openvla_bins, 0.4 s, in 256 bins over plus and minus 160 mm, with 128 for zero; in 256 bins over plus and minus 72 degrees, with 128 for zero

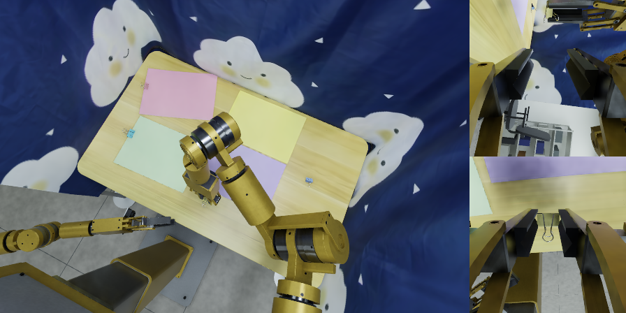R -92 139 784, -4 40 92, 87 46 -16, 23. L -214 211 768, 100 -8 2, -1 -38 -92, 37. Camera 893, 1 -24 -97

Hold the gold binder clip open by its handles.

102 155 118 130 156 175 50 128 128 128 128 128 128 108
